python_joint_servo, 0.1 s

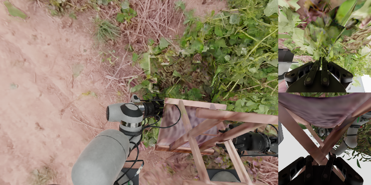R joints -18 5 -11 -159 72 74 11, 318 -164 407, 14 98 16, -99 15 -7, 53. L joints 1 30 -16 -136 -93 133 -16, 426 12 155, 4 -83 -55, 100 3 3, 7. Camera 487 145 1055, 3 3 -100, -1 -100 -3
right.servo_j([-0.323, 0.084, -0.188, -2.781, 1.263, 1.295, 0.191])
right.gripper.move(0.053)
left.servo_j([0.022, 0.515, -0.282, -2.378, -1.628, 2.327, -0.284])
left.gripper.move(0.007)

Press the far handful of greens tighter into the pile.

right.gripper.move(0.013)
left.servo_j([0.007, 0.563, -0.284, -2.338, -1.624, 2.340, -0.307])
left.gripper.move(0.008)
